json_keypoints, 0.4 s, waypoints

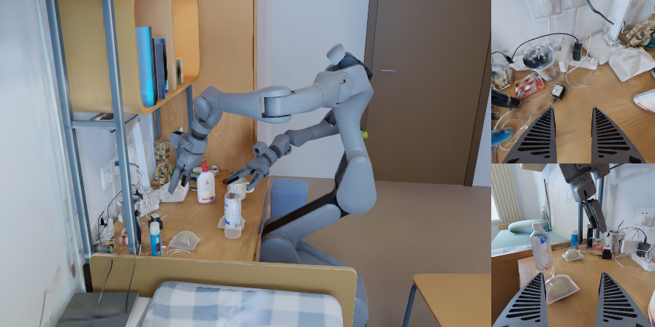R 372 91 127, 48 83 -28, 86 -51 -3, 101. L 580 244 172, 40 -14 -91, -34 -94 0, 68. Camera 108 1778 843, 13 -93 -34, -99 -14 0
{"right": {"points": [314.2, -8.9, 160.8, 319.6, 121.6, 129.1, 423.9, 60.4, 125.6]}, "left": {"points": [532.4, 261.0, 281.1, 564.9, 202.5, 172.1, 595.3, 285.3, 172.5]}}

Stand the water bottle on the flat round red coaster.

{"right": {"points": [334.8, 121.0, 156.7, 294.6, 245.7, 125.5, 415.1, 224.4, 125.3]}, "left": {"points": [532.5, 260.9, 281.1, 564.8, 201.9, 172.1, 595.6, 285.9, 172.5]}}
